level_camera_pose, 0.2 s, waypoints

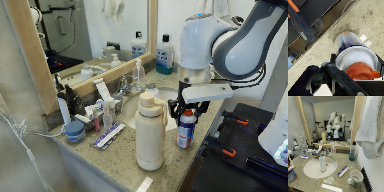R 148 394 478, 2 100 -1, -98 2 -20, 62. Camera 495, 0 51 86, 100 1 0
R537599370502600499402502480062

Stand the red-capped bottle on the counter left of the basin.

R537599370500600500402500480087
